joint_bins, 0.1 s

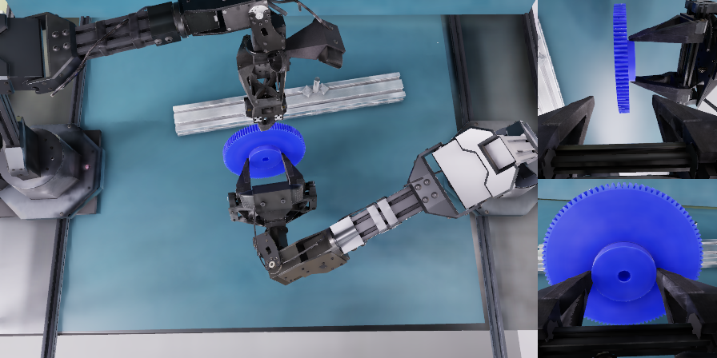R joints 26 41 -14 -65 98 119, -21 17 137, 95 12 -29, 14 -99 3, 60. L joints 9 19 -23 -16 96 3, 31 20 240, -29 -3 -96, -95 -13 30, 54. Camera -296 15 954, 28 0 -96, 0 -100 0

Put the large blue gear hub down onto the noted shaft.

128 128 128 128 128 128 68 128 128 128 128 128 128 193
